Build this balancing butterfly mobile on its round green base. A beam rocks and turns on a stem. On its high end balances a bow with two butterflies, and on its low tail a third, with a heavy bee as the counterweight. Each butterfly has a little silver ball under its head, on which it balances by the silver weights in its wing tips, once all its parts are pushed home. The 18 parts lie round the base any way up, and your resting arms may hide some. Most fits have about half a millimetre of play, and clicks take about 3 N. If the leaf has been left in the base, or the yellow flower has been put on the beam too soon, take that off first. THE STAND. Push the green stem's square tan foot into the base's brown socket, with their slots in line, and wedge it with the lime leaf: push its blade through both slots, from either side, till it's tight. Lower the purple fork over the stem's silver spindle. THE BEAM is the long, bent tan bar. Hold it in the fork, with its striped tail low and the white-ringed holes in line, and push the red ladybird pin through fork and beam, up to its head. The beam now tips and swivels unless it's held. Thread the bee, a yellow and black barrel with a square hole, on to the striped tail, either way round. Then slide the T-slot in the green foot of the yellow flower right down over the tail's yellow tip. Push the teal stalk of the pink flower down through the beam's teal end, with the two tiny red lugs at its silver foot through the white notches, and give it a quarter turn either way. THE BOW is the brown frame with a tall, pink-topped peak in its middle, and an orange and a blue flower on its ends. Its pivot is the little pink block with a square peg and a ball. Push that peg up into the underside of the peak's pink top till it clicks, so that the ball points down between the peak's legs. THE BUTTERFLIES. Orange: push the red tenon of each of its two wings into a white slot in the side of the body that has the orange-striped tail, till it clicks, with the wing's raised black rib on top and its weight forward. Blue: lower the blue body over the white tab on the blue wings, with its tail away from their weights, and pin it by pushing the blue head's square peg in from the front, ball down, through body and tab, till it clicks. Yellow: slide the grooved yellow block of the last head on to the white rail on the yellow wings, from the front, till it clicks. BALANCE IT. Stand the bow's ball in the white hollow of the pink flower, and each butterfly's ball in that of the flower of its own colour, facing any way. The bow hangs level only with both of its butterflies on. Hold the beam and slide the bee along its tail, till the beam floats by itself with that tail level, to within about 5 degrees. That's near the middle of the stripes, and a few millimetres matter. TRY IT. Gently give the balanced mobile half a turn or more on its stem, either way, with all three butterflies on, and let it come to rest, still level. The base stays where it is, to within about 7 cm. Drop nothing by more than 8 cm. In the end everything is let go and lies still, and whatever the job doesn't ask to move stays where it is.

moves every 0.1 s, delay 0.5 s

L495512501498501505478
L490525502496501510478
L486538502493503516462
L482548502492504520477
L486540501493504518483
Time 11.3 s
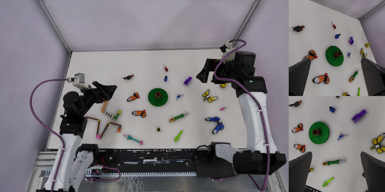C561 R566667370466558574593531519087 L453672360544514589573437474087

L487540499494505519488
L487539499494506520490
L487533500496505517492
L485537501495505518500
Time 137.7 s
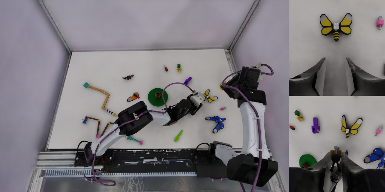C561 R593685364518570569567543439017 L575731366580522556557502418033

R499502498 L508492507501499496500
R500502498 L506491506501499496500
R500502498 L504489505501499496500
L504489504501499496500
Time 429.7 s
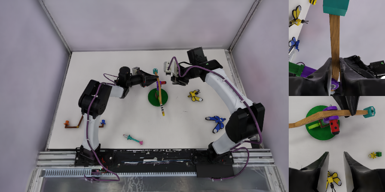C561 R530689379433569525508473596027 L513705394593513534494413549012

R500498499
R500498499
R500498499
R500498500
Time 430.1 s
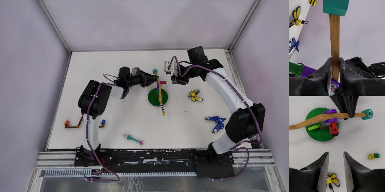C561 R529688379431569524507473596027 L513705394593513534494413549012

hold
hold
hold
L500500500500500500514
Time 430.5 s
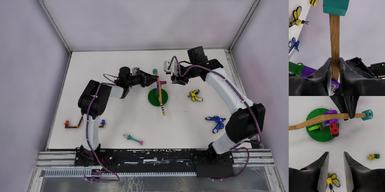C561 R529688379431568525507473596027 L513705393593514534494413550012

L500500500500500500514
L500500500500500500513
hold
L498498502
L498497502
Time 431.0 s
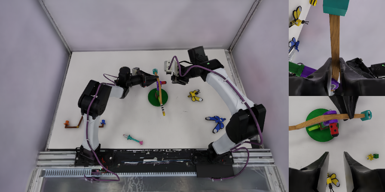C561 R529688378431568525507472596027 L513705393593514534495414550017

L498498502
L498497502
L499497502
L500498501
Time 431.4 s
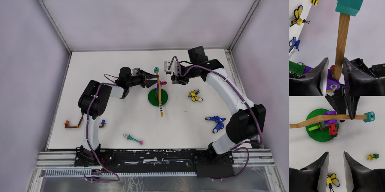C561 R529688378431568525507472596027 L514705393593514533495414551025

L500497501
L500498501
L500498501
L500498500
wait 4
L486498496
L472497491
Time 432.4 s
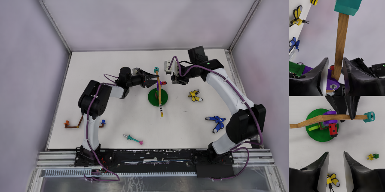C561 R529688378431568525507472596027 L514705393593514533495414550025

L472497491
L466493491506502503505
L467490489511506507505
L470493482516509511500
L473497480518511514500
